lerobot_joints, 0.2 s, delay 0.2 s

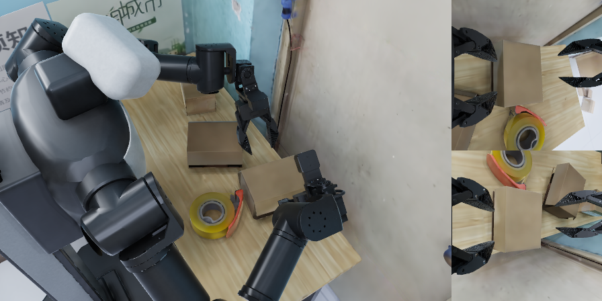R joints -16 -43 18 -111 12 40 77, 446 -204 137, 16 52 -84, 97 -22 5, 61. L joints -45 25 -52 -95 -14 36 -76, 460 -19 138, -5 -53 -85, -97 23 -9, 60. Camera -31 -591 1217, 30 48 -82, 84 -54 0
{"right_j1.pos": -16.3, "right_j2.pos": -42.5, "right_j3.pos": 17.9, "right_j4.pos": -111.3, "right_j5.pos": 11.9, "right_j6.pos": 39.9, "right_j7.pos": 76.9, "right_grip.pos": 66, "left_j1.pos": -44.8, "left_j2.pos": 25.0, "left_j3.pos": -52.4, "left_j4.pos": -94.6, "left_j5.pos": -13.7, "left_j6.pos": 35.7, "left_j7.pos": -75.7, "left_grip.pos": 65}

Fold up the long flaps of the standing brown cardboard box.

{"right_j1.pos": -9.9, "right_j2.pos": -38.6, "right_j3.pos": 12.1, "right_j4.pos": -98.3, "right_j5.pos": 4.7, "right_j6.pos": 19.1, "right_j7.pos": 71.0, "right_grip.pos": 64, "left_j1.pos": -42.7, "left_j2.pos": 23.5, "left_j3.pos": -53.4, "left_j4.pos": -89.0, "left_j5.pos": -14.5, "left_j6.pos": 31.2, "left_j7.pos": -72.1, "left_grip.pos": 65}
